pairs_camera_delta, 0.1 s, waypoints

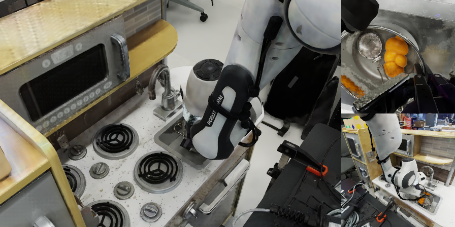R 66 88 984, -4 53 85, -52 71 -48, 7. Camera 804, 0 -71 -70

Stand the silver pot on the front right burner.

position x=+2 y=-11 z=-12 rotation rx=-0.1 ry=+0.4 rz=-0.1 grip=-7
